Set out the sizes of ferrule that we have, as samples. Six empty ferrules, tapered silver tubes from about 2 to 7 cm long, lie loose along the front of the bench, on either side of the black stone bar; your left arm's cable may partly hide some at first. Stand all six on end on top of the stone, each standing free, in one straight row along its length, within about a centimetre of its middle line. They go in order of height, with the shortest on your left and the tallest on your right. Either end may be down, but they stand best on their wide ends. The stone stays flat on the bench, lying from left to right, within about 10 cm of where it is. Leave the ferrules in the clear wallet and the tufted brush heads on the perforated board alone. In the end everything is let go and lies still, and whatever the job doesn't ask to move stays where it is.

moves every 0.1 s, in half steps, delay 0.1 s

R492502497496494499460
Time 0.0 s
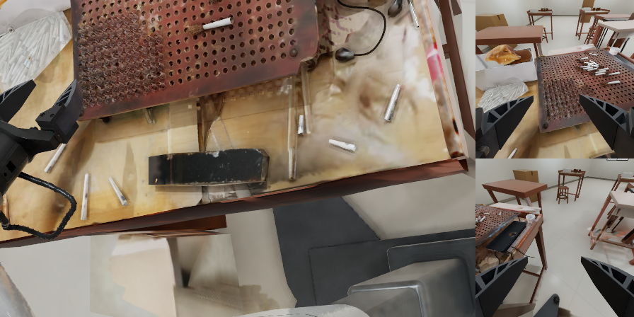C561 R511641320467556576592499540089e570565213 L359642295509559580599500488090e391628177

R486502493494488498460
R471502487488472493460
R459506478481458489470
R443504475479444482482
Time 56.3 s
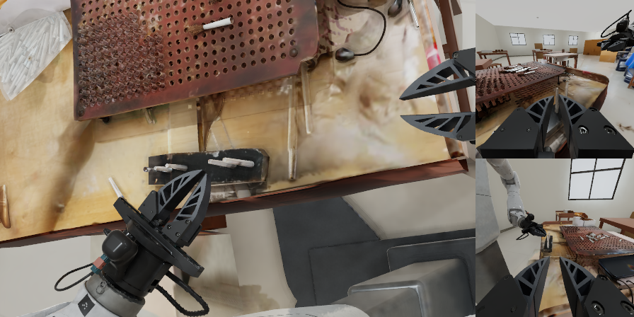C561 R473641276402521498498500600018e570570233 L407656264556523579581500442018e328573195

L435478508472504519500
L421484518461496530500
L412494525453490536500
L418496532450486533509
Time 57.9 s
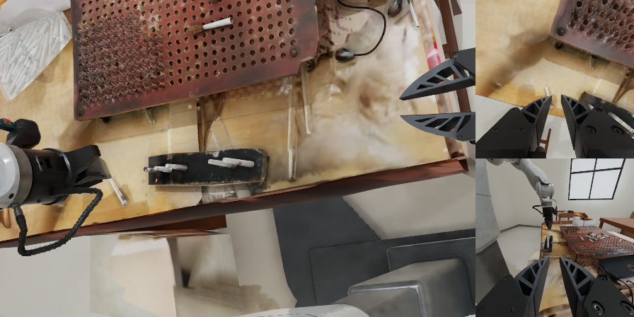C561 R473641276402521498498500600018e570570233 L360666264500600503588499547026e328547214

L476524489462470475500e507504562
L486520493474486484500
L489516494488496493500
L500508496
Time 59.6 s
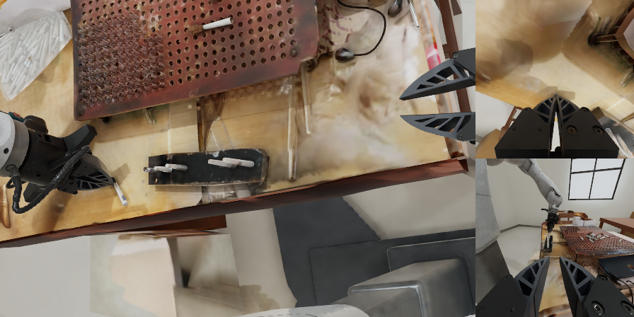C561 R473641276402521498498500600018e570570233 L357676263516597482578499563004e329552226

hold
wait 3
L499490497500500500508
L501476498
L502450505
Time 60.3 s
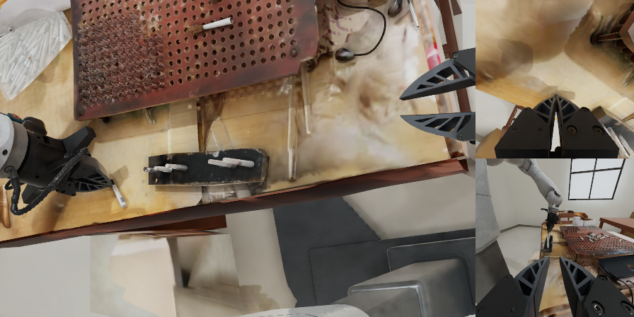C561 R473641276402521498498500600018e570570233 L356674262515597481578500562004e328552223

L503432510
L508442524519502511500
L514456533534504523500e487552403
L533466538542518524500e490578407
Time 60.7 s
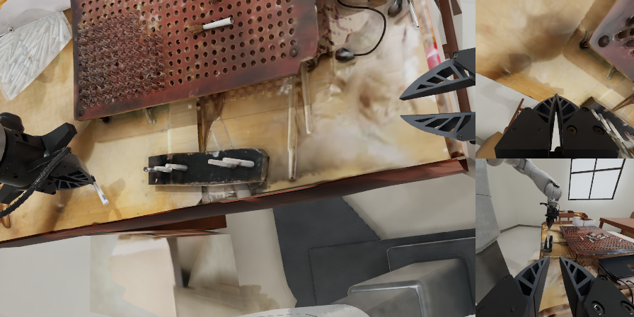C561 R473641276402521498498500600018e570570233 L356664264504599490579503561004e327556211

L545472546547528522500
L556480546548546520500
L565486549548558515500
L568492542542566507500e524570430
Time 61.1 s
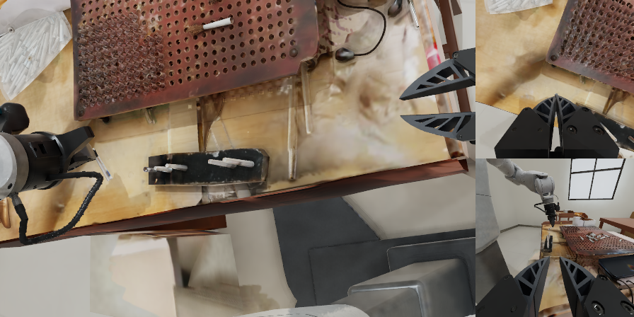C561 R473641276402521498498500600018e570570233 L364659275490596527595501532004e328571195

L566496535537570503500e528556425
L563498525535562498500
L564496517534558495500
L563490504534548493500
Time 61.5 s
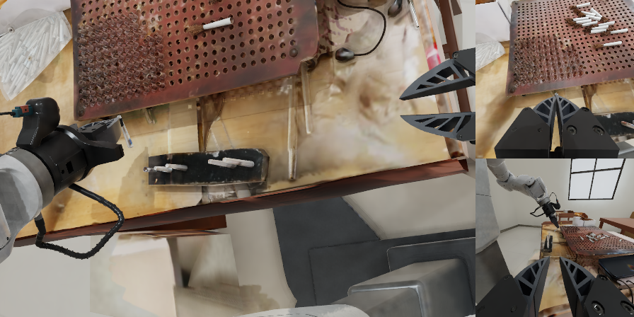C561 R473641276402521498498500600018e570570233 L378657284510583555599500483004e332579182

L562488495536538490500
L563488479540528485500
L562490465543520482500
L560500447542512477500
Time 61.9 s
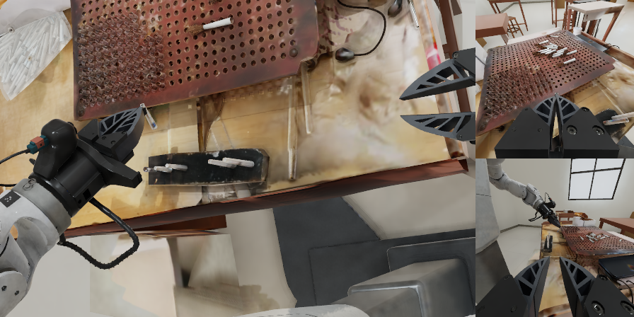C561 R473641276402521498498500600018e570570233 L390652284529563572592501462004e337578172

L556506440542506477500e549514437
L549518437537502480500e552534447
L542522443535498479500
L530528460526498486500
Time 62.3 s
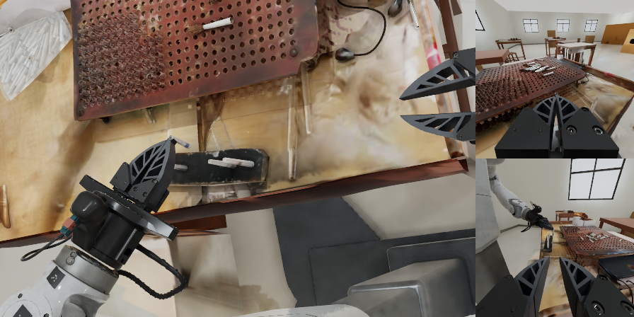C561 R473641276402521498498500600018e570570233 L402652271541528587590500457004e346581161

L519534473516496491500
L507520492508498496500
L502514501
L500504506
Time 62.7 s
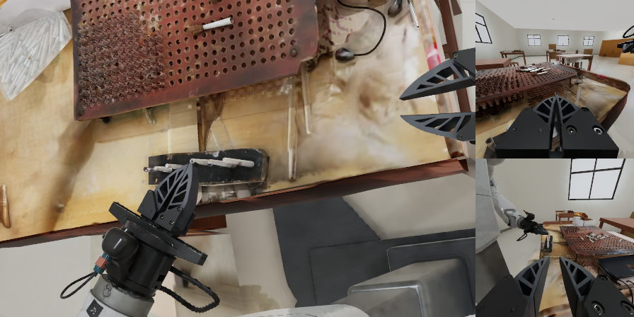C561 R473641276402521498498500600018e570570233 L405657268541521589591500458004e352587158

hold
hold
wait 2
L499506497
L498512493
